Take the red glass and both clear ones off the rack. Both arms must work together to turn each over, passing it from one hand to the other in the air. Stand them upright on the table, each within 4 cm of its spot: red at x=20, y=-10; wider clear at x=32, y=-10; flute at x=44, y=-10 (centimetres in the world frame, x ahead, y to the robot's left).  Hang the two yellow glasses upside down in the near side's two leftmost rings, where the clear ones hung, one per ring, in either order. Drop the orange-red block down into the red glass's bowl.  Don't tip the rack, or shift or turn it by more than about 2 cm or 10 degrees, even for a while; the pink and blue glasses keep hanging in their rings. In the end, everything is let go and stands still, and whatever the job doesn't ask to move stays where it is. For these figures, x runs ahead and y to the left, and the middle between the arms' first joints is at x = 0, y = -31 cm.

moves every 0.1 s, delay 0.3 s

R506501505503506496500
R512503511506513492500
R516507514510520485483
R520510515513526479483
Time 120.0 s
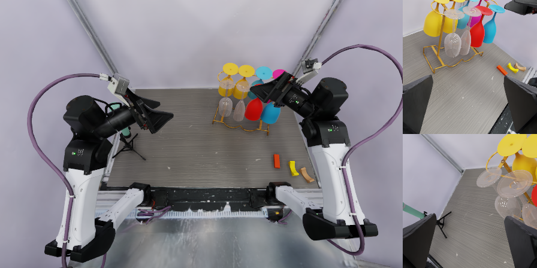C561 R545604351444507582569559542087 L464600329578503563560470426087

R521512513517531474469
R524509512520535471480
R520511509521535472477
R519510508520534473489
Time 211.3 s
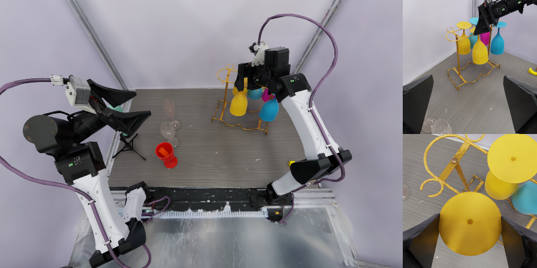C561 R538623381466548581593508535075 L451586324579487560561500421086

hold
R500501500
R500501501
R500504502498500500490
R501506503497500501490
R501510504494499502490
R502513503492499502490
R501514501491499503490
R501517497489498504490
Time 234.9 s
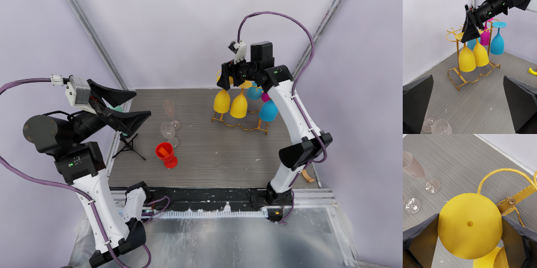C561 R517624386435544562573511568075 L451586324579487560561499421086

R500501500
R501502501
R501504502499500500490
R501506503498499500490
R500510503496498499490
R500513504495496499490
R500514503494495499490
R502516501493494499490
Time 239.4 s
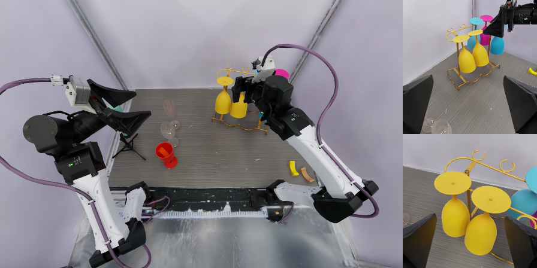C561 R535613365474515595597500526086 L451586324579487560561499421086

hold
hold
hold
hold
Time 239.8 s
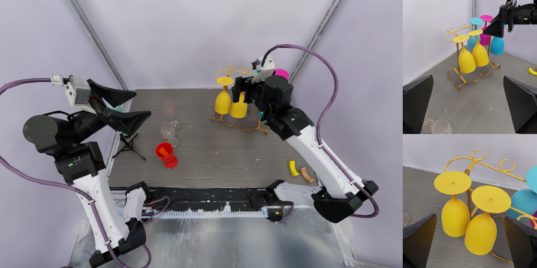C561 R535613365474516595597500526086 L451586324579487560561499421086

hold
hold
hold
hold
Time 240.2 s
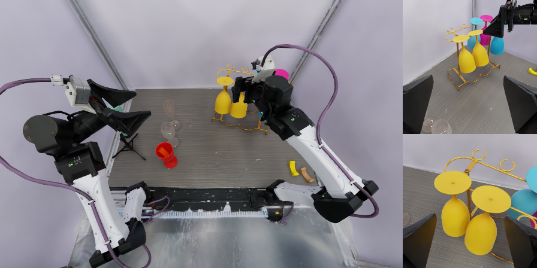C561 R534613365474516595597500526086 L451586324579487560561499421086

hold
hold
hold
hold
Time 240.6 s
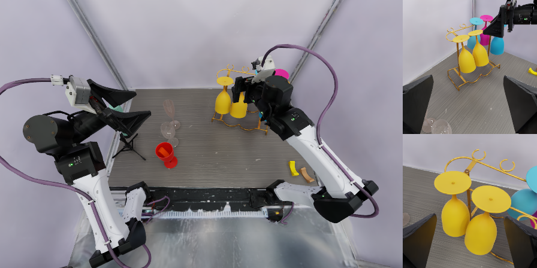C561 R534613365474516595597500526086 L451586324579487560561499421086

done
